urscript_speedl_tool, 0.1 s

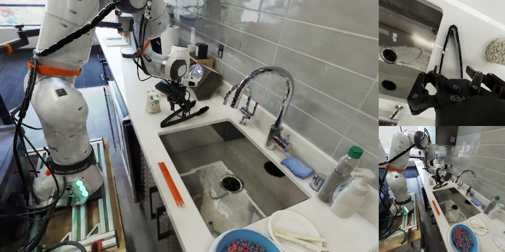R -27 594 971, -1 100 0, -68 0 73, 88. Camera 806, 3 57 82, 100 -5 0

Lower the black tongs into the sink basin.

speedl(in_tool([-0.001, -0.003, 0.029, 0.00, 0.00, 0.00]), a=5)
rq_move(0)
